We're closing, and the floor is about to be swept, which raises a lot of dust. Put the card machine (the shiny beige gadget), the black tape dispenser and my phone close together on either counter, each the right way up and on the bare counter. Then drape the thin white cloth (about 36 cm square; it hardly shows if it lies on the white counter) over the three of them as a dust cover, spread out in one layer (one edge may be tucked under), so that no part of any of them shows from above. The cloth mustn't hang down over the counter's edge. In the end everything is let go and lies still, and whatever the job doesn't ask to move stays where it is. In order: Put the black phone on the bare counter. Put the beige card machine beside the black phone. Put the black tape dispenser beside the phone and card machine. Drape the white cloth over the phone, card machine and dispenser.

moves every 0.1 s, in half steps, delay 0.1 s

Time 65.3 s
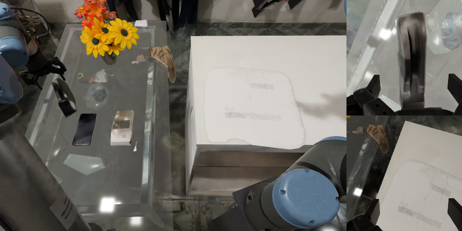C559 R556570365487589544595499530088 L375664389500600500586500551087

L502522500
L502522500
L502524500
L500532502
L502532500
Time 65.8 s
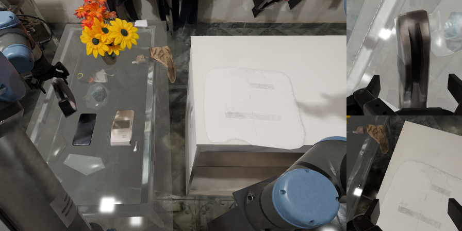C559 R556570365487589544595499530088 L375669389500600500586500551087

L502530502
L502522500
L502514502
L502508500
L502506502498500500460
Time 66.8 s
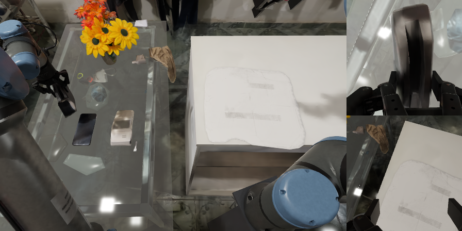C559 R556570365487589544595499530088 L376676389501600499586500551046

L496492502500500500460
L500494504502500500460
L500494504
L500494504
L500494502
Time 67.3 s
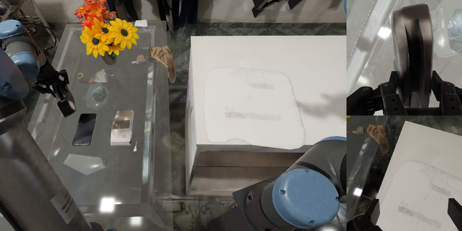C559 R556570365487589544595499530088 L375676389501600499586500551046

L500494502
L500488502
L500484502
L500468502
L500458502
L500446504
L500446502
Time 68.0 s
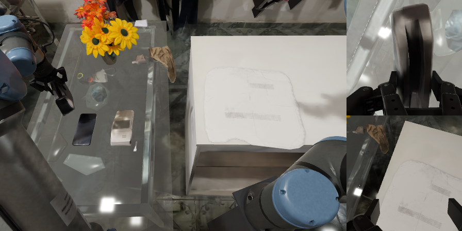C559 R556570365487589544595499530088 L375670389501600499586500551046

L500462504
L500482502
L500494502
L500496502
L500496502
L500496502
L500496502
L500496502
hold
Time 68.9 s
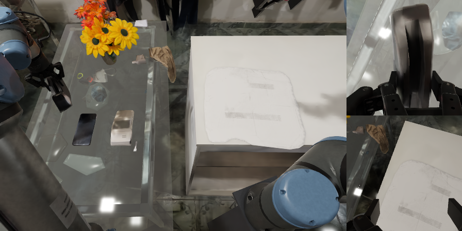C559 R556570365487589544595499530088 L375665389501600500586500551046

L515492492500504500490
L558480470500516500490
L613464438500532500490
L660454403500546500490
L679454375500554500490
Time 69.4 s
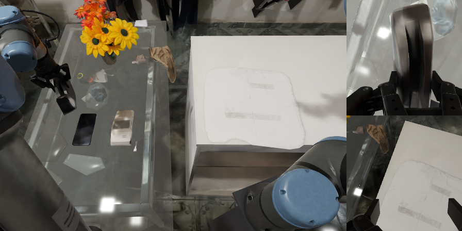C559 R556570365487589544595499530088 L392660380501600500593500536046

L679462357500556500490
L659474354500552500490
L625486373500542500490
L578494412500528500490
L534498462500512500490
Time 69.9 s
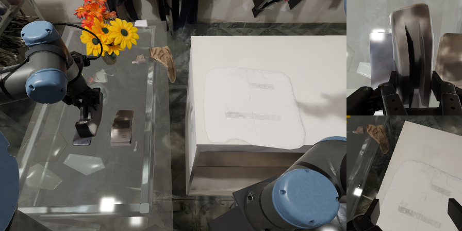C559 R556570365487589544595499530088 L425654350500600500600500500046

L509500491
L500502498
L500504498
L500504498
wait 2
L500514498
L500526500
L500536500
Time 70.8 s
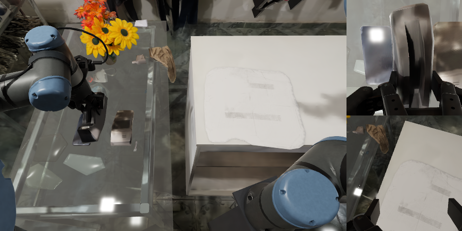C559 R556570365487589544595499530088 L426654349500600500600500498046

L500538498
L500538498
L500538498
L500536498
L500536498
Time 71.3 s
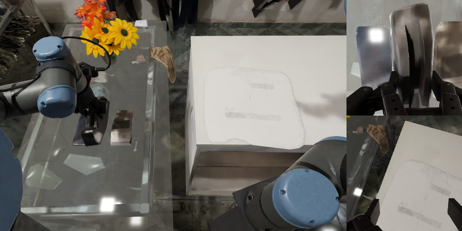C559 R556570365487589544595499530088 L426662349500600500600500498046

L500536498
L500538498
L500538498
L500538498
L500536498
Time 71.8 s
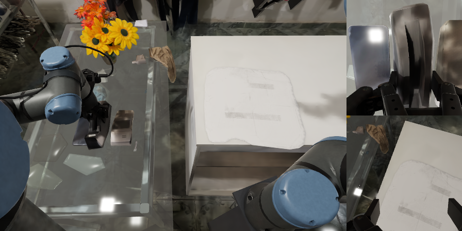C559 R556570365487589544595499530088 L426670349500600500600500498046

L500532498
L500524498
L500516498
L500510498500500500514
L500508498500500500514
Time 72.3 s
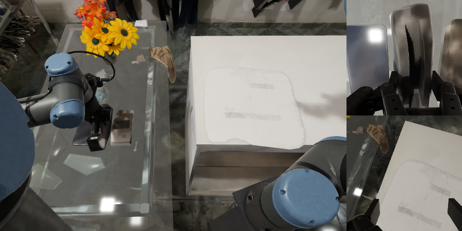C559 R556570365487589544595499530088 L426674349500600500600500498046

L500506498500500500514
L502506498498500500509
L502506498
L500504496
L500502498
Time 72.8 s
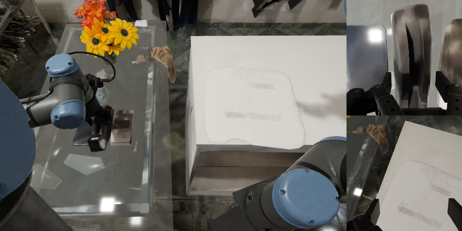C559 R556570365487589544595499530088 L426674349500600500600500498060

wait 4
L500490500
L500478500
L500446502
L500416504
L500408504
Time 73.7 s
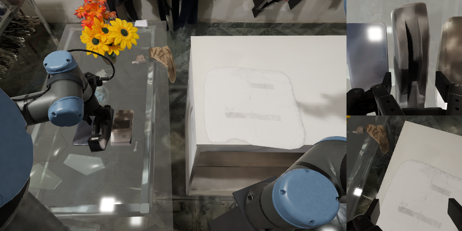C559 R556570365487589544595499530088 L426668348501600499600499498060

L500416504
L500448504
L500474504
L500492502
L500494502
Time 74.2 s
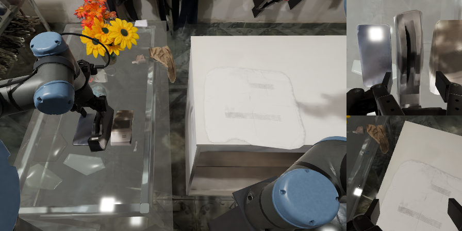C559 R556570365487589544595499530088 L426658349500600499600500498060

L500494502
L500494502
L500494500
L500496500
hold
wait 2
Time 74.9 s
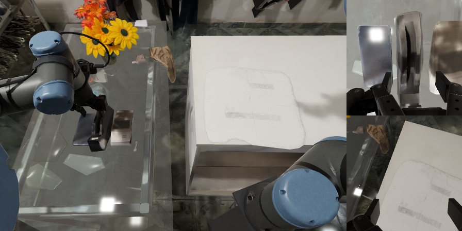C559 R556570365487589544595499530088 L426657349500600500600500498060

R505512509498502498500
R521544530492506495500
R548592562485514490500
R583642584477522487500
R621684586471526489500
R657714570465530490500
R683734538462530496500
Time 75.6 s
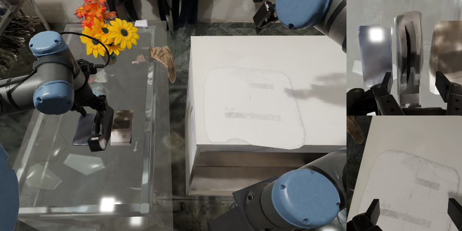C559 R573598380499595531599496516088 L426657349500600500600500498060

R693738501462532500500
R687726464465530504500
R662694439471526507500
R622652435479520508500
R574594450487512507500
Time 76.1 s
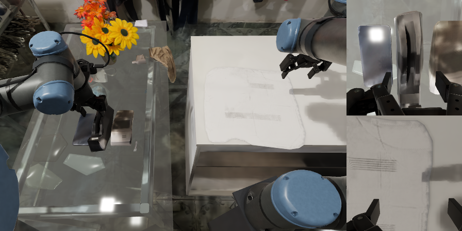C559 R617651374501600503600499493088 L426657349500600500600500498060

R531542477494506503500
R507510493
hold
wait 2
L509498509
L536494536
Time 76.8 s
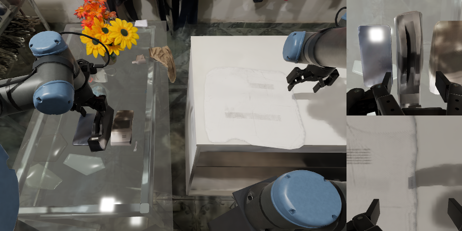C559 R620656372500600500600500490088 L426657349500600500600500498060

L579490573500504500500
L626494602
L672496615498506500500
L715498616
L750504602498506500500
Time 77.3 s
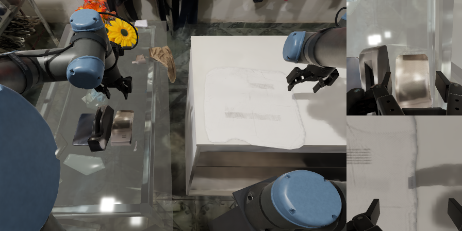C559 R620656371500600500600500490088 L452653369500600501600500496060

L771510578
L780516549498506500500
L767520519
L736524496498506502500
L685524482
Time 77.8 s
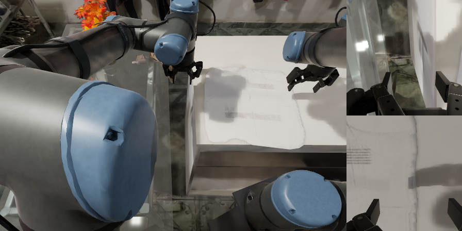C559 R620656371500600500600500490088 L518654382500600501600500491060

L614520484
L549514491
L510512497
L500512498
L500512498
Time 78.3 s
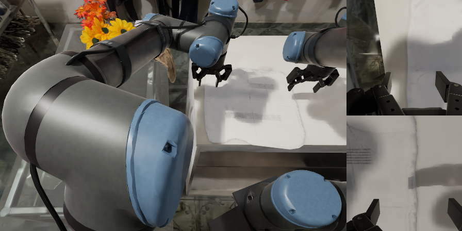C559 R620656371500600500600500490088 L532656380500600500600500490060

L500508500
L500504500
hold
hold
hold
R500508502500500500460 L500510500500500500480
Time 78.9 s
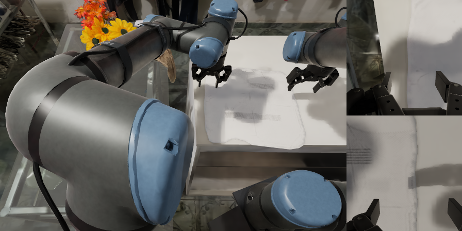C559 R620656371500600500600500490088 L532656380500600500600500490060

R502518502500500500460 L500518500500500498480
R502522502500500500460 L502522502500500498481
R502520502500500500469 L502520502
R502518502500500500484 L500518502
R502518502500500500494 L500514502
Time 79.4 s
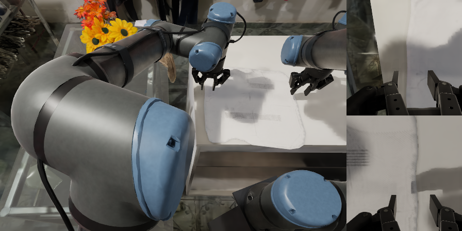C559 R620660372500600500600500490043 L533660380500600500600500490040

R502516500 L500516502
R502514500 L500514502
R502512502 L500512502
R502510502 L500508502
R502510500 L500510500
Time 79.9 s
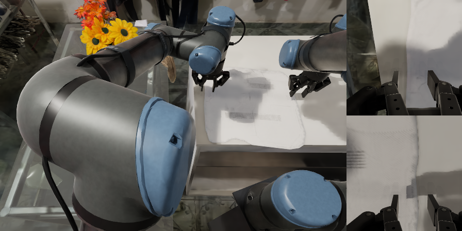C559 R621663372500600500600500490040 L533663381500600500600500490040

R502508500 L500508500
R500508500 L498508500
R500508500 L498508500
R500508500 L500508500
R500508500 L500506500
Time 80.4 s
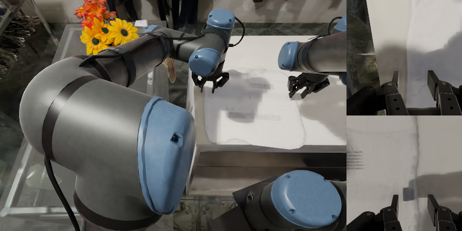C559 R621665372500600500600500490040 L533665381500600500600500490040

R500506502 L500506500
R500506500 L500504502
R500506502 L500506500
R500506500 L500506500
R500508500 L500506500
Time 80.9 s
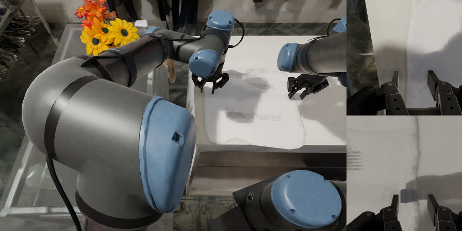C559 R621666372500600500600500490040 L533666381500600500600500490040

R500506500 L498506500
R502506502 L498506500
R500504502 L500506500
R500506502 L500506502
R500504502 L500504500
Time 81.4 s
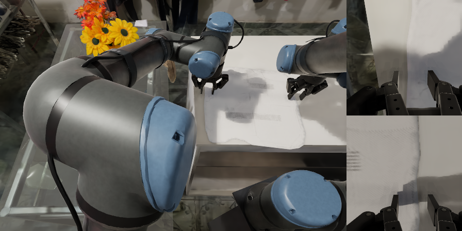C559 R621667372500600500600500490040 L533667381500600500600500490040

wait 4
L500500500
R500502500 L500502500
hold
R500502500 L498502500
R500502500 L498502500
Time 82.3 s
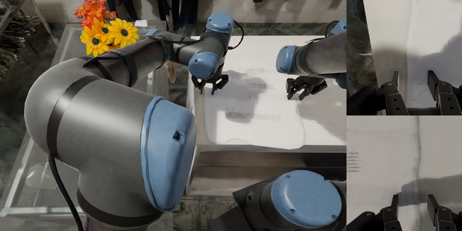C559 R621668372500600500600500490040 L533668381500600500600500490040

L500504502
R500504500
L500502502
L500502500
R500502500
R500504500 L500504500
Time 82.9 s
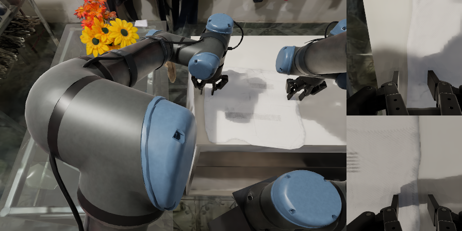C559 R621668372500600500600500490040 L533668381500600500600500490040

hold
R500500500 L500500500
L500500500
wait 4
L500502500
hold
hold
L500504500
L500504500
hold
hold
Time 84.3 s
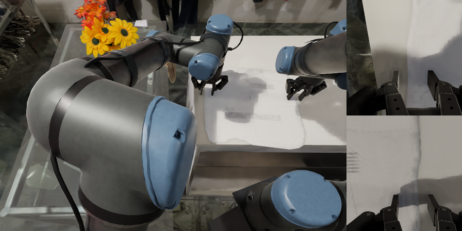C559 R621669372500600500600500490040 L533669381500600500600500490040

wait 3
R500500500500500500460 L500500500500500500460
R500500500500500500460 L500500500500500500460
R500500500500500500461 L500500500500500500461
R500500500500500500476 L498500500500500500478
R498500500500500500491 L500500498500500500491
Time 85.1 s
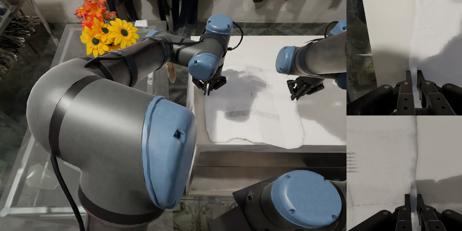C559 R621668373500600500600500490009 L533669381501600500600499490009

R500500500500500500492 L500500498500500500491
R500500500500500500492 L500500498500500500491
R500502498500500500492
hold
R500500500 L500500500
hold
